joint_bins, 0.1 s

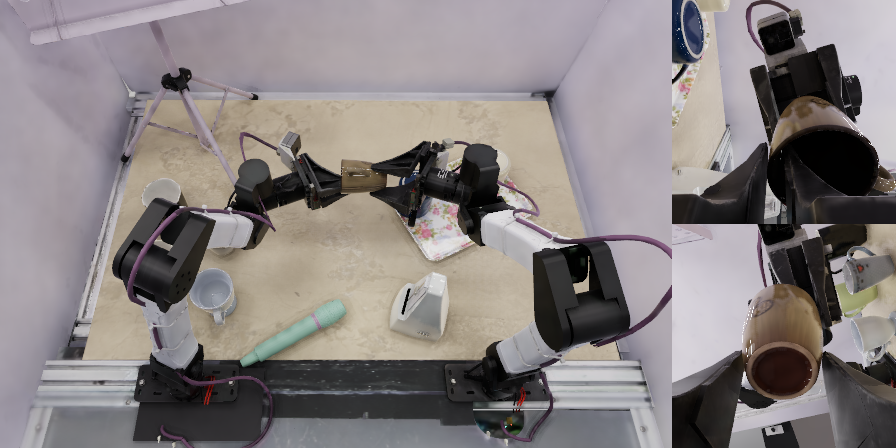R joints 13 89 45 30 -52 95, 341 -68 223, 42 90 -15, -31 -1 -95, 56. L joints -24 107 48 60 42 -92, 350 -13 192, 38 -92 0, 4 1 100, 9. Camera -152 18 966, 47 -1 -88, 0 -100 0

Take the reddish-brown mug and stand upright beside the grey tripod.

128 128 127 130 128 129 64 128 128 128 129 128 128 0
